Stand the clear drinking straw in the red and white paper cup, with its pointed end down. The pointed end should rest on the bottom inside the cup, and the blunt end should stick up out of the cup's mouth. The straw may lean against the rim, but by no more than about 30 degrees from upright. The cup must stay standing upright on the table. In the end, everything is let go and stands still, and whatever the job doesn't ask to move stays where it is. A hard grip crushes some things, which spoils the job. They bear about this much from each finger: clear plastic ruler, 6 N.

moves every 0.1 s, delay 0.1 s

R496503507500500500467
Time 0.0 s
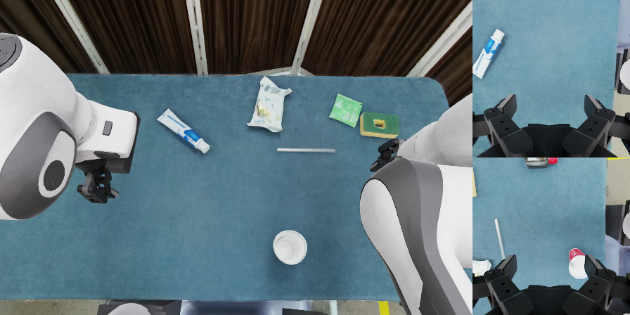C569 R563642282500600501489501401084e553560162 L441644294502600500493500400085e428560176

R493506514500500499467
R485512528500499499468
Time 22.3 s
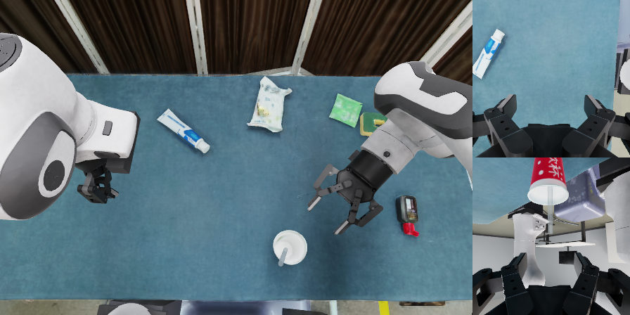C569 R543662272436538434572500430060e566558230 L441644294502600500493500400085e428560176

done
